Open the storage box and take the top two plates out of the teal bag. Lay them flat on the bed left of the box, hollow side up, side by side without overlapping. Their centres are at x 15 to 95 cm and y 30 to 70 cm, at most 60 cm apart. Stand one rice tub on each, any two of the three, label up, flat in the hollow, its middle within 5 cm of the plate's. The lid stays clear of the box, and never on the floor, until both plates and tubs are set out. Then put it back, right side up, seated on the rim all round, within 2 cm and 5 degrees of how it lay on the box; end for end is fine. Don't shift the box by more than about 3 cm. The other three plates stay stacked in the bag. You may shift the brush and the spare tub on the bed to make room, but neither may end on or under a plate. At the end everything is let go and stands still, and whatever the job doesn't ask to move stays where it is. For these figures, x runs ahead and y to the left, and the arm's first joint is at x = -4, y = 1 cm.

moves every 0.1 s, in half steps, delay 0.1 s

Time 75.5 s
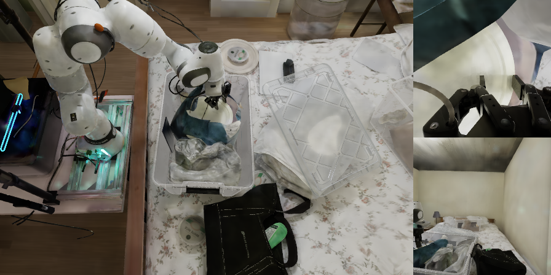C563 R515757422517598497573490568046e419621393

R516522501
R516516501
R516512501
R514510499
R514510499
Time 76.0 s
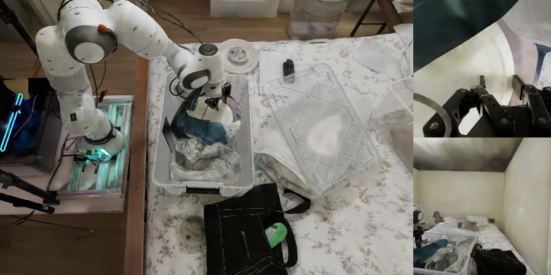C563 R516759422518598497573489568046e421621393

R514510499
R512510500
R510508500
R506504500
hold
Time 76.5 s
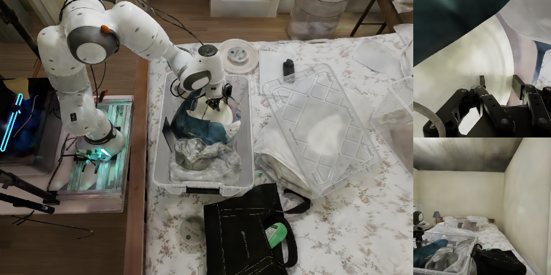C563 R517760421520598497573487567046e422622393

hold
hold
hold
R498500502498500502460
R498500502498500502460
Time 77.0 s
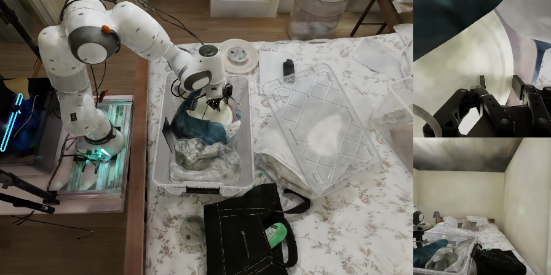C563 R518761421520598497573487567045e422622394

R498500500500500502460
R494504496500500502467
R490506494498500502476
R490508492498500504486
R488508492
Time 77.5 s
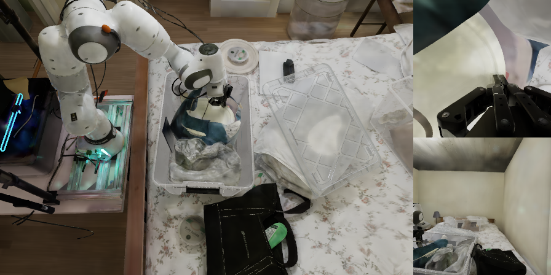C563 R519760423521598497573486567003e422622394

R488508490
R488508490
R488508490
R488508490
R488508492
R488508492
R488508492
R490500496500500502500
R492492502
R494484510502500498500
R495474516504500498500
R497464520
R499456526
R499444526494502510500
R499434526485504519500
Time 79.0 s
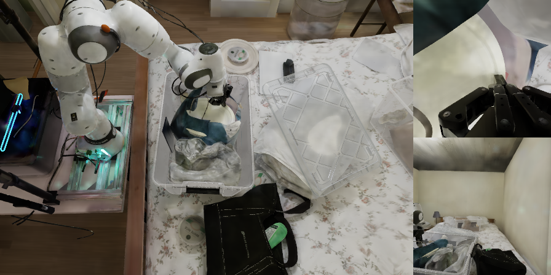C563 R519759423521598496573487567001e422622394

R501424526479506527500
R505420526475508529500
R509422524473508529500
R515428525473508531500
R517424525477506525500
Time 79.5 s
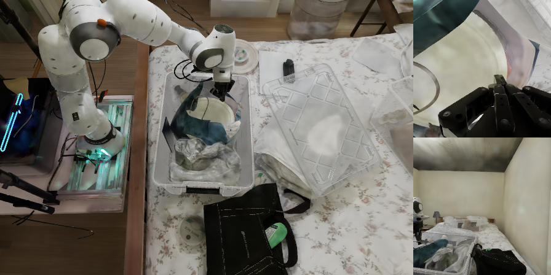C563 R517749423501598480576512564001e422623396

R521416525481504521500
R519390523488502512500
R515366523494502506500
R511342522
R505328520
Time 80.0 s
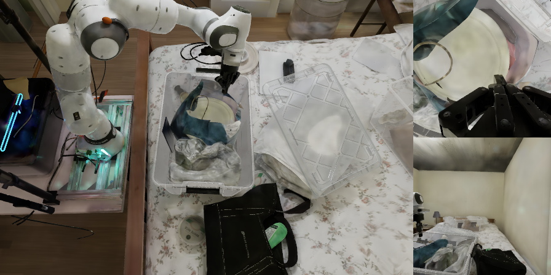C563 R519737424489595469575528559001e425625399

R497364518
R493408518506494498500
R491450518506492500500
R489472518506492502500
R489478518506492502500
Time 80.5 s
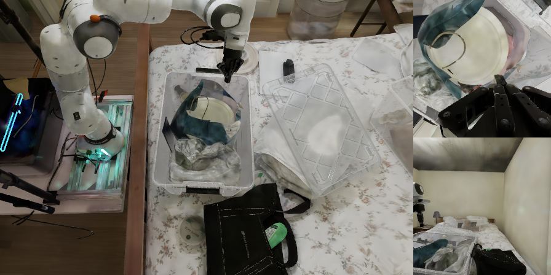C563 R520718424489594468577528557001e422623398

R491478518506494502500
R491478516506494502500
R494480512
R494484508
R496492502
